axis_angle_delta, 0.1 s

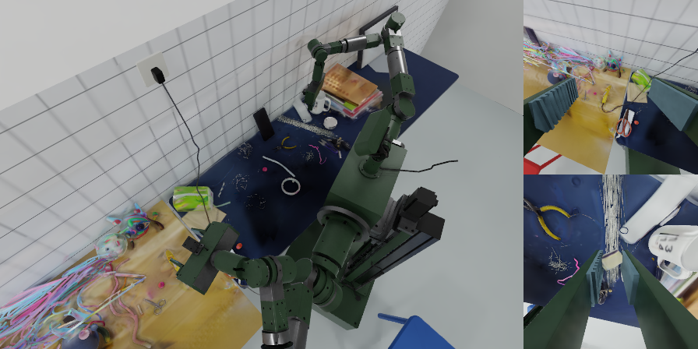R 364 -441 161, 0 0 -100, 9 -100 1, 20. L 338 482 445, 77 1 -64, 4 -100 3, 86. Camera 51 574 1162, 27 -45 -85, -86 -51 0

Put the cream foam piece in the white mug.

right position: 0.0 -0.2 -0.1; rotation: 0.33 -0.73 -0.60 0.5; gripper: 0.0
